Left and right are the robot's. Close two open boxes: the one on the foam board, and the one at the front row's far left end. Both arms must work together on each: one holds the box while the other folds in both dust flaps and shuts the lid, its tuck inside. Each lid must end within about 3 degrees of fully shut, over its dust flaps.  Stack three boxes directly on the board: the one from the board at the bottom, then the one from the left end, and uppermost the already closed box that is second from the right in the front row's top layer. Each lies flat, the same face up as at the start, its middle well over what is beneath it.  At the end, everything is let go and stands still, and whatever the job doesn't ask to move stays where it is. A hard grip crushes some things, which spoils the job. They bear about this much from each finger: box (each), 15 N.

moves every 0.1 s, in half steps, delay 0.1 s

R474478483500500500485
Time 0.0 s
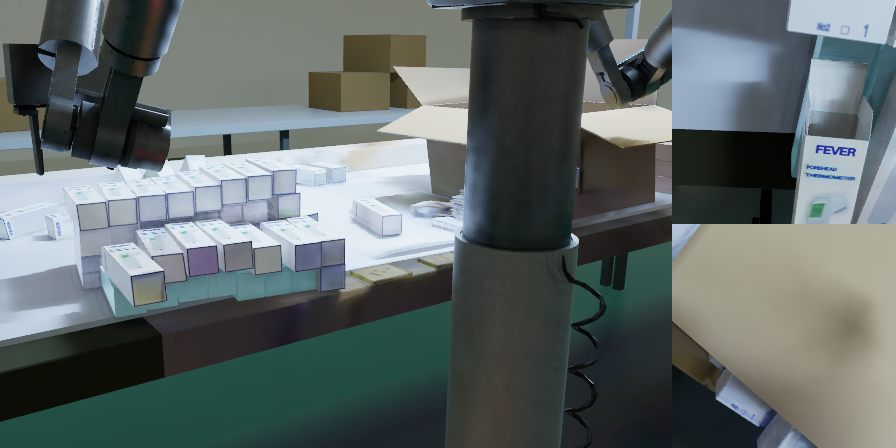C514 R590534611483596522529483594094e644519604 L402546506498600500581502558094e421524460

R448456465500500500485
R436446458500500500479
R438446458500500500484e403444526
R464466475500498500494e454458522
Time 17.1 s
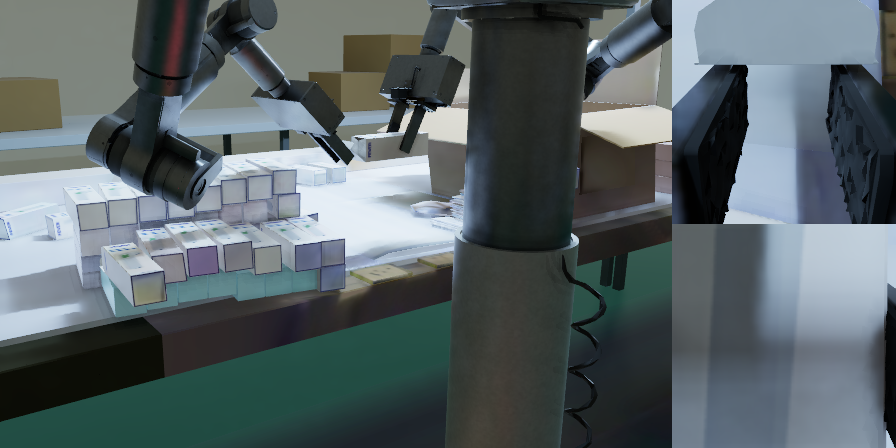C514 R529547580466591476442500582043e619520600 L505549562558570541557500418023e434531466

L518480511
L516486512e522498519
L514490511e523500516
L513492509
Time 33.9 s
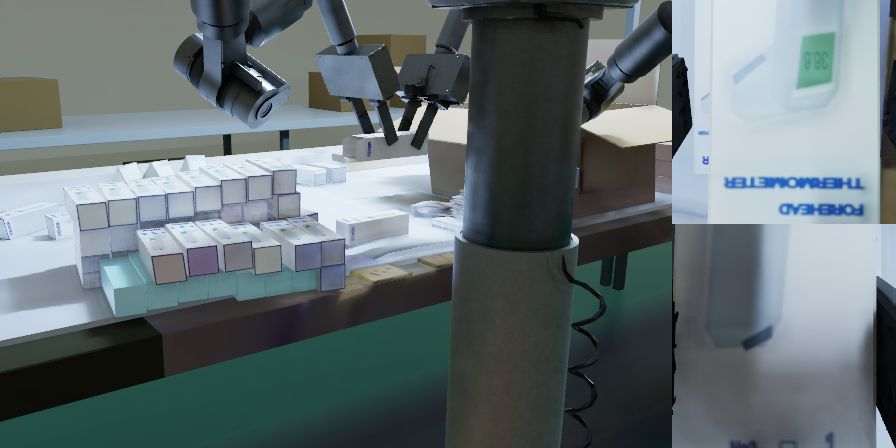C514 R535546584462588473442500582043e619529591 L522542575536590526557501418058e455507498

L490478493509500489500
L490478493509500489500
L487480491507500490500
Re493506492 L490488495502500493500
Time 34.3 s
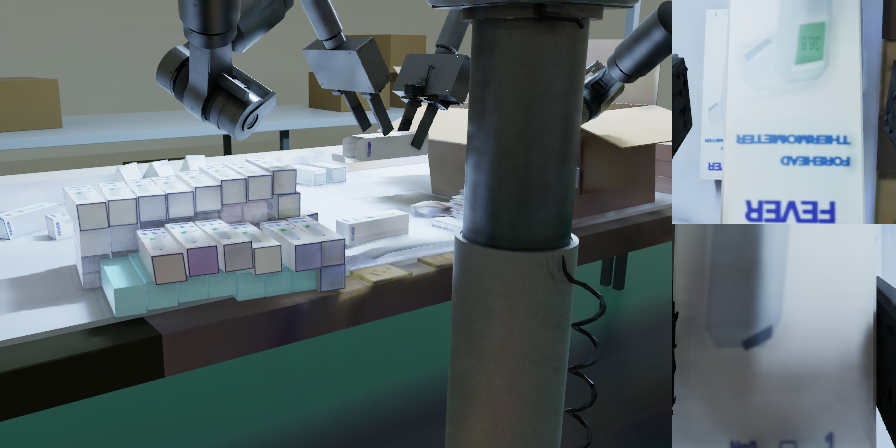C514 R535546584462588473442500582043e619529591 L520537573543585531558501418058e449511494

R500488500e488500493 L490482493505500490500
R500478500 L486468489511500486500
R500468500 L477456484515498479506
R500460500 L472446481517500474506
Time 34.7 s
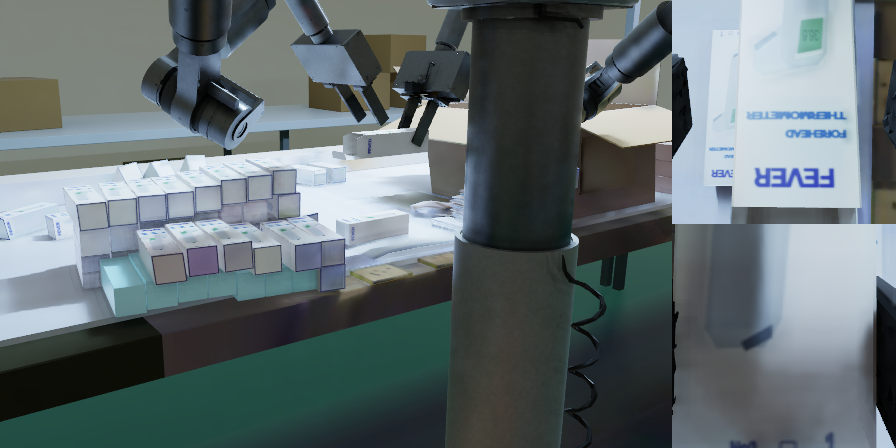C514 R535544584462588473442500581043e617528591 L517531571551578536558501418060e445515489

R498474501 L482470489510500485500
R498492501 L494494495e483502491
Le489496499
hold
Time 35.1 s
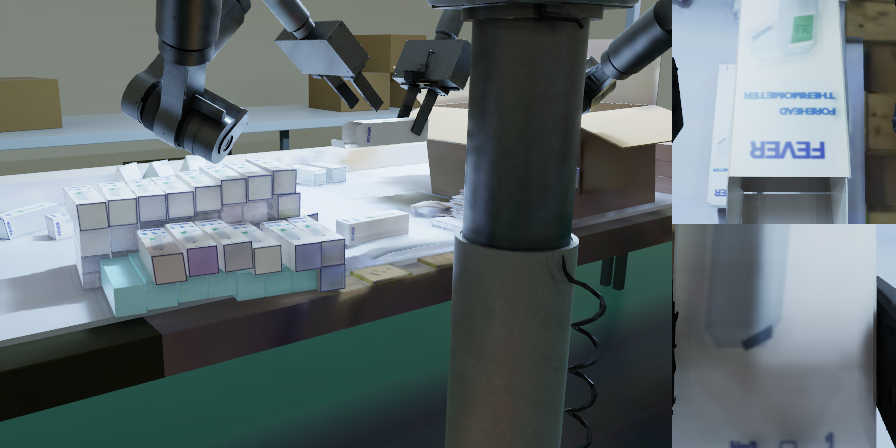C514 R535539584462588473442500581043e615526592 L515526569558571541558500418063e440519483

hold
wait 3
L493508496
L487516491
L485518490
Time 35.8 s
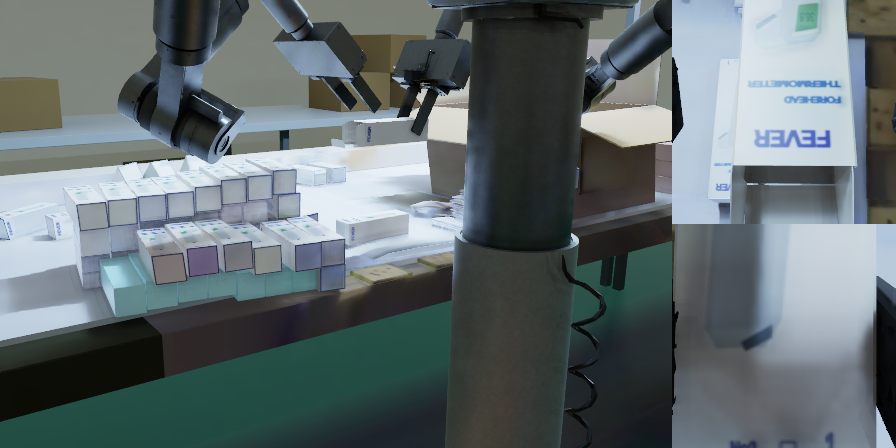C514 R535539583462588473442500581043e614526592 L514527569557571541558500418063e439519483

L486518489
L486518489500500500495
L485518490500500500495
L485518490500500500495
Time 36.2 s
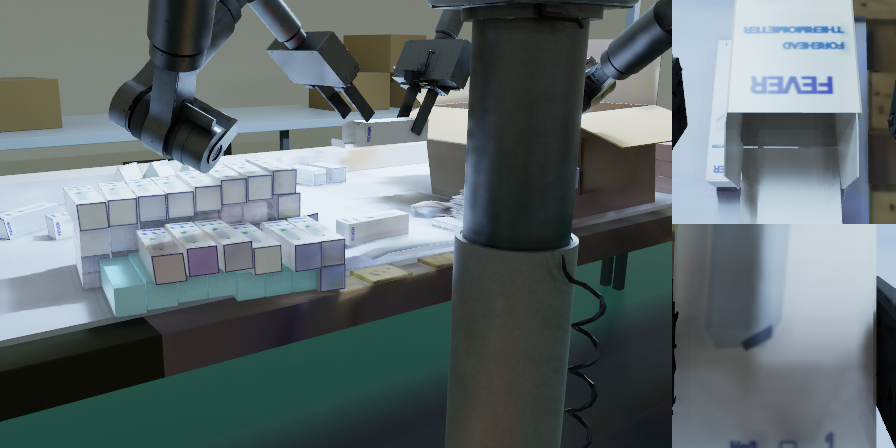C514 R535539583462588473442500581043e614526592 L510531566557571541558501418060e437522479

L486518489
L486520489
L486520489
L490522493
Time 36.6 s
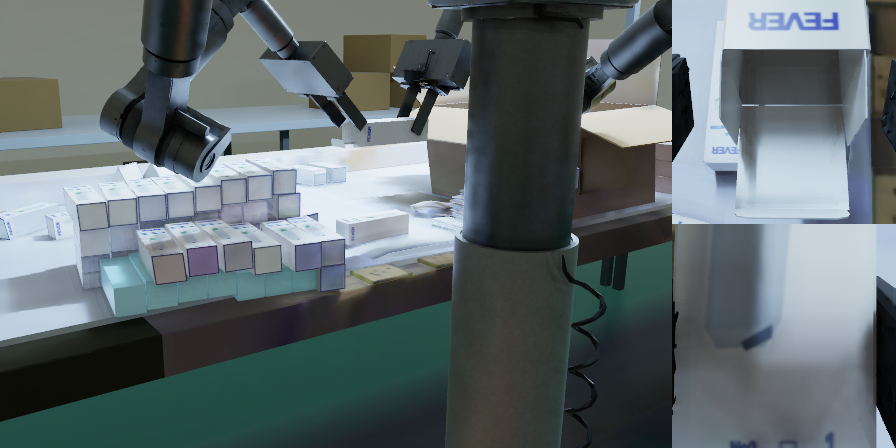C514 R535539583462588473442500581043e614526592 L508535565557571541558501418057e435524475

L492524494
L497514497500502500465
L498504499500502500465
L500500500500500500484
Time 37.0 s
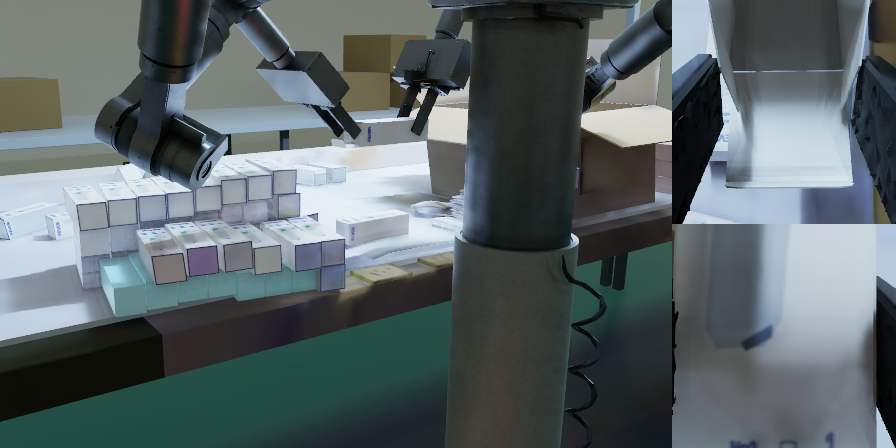C514 R535539583462588473442500581043e614526592 L507538563558571541557500418032e435526473

hold
hold
hold
hold
